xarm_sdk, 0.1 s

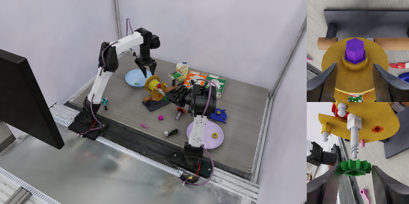R 269 -61 140, 29 95 -13, 44 -25 -86, 40. L 363 121 176, 0 -1 -100, 87 -49 1, 41. Camera -623 -412 1006, 65 33 -69, 45 -89 0
right.set_servo_cartesian([269.1, -61.3, 140.3, -98.6, -29.4, -12.6])
right.set_gripper_position(390)
left.set_servo_cartesian([363.2, 120.5, 176.1, 179.7, 0.3, 60.7])
left.set_gripper_position(400)

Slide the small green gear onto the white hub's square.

right.set_servo_cartesian([269.1, -61.3, 140.3, -98.6, -29.5, -12.7])
right.set_gripper_position(0)
left.set_servo_cartesian([364.3, 119.9, 173.5, 179.7, 0.5, 60.5])
left.set_gripper_position(390)
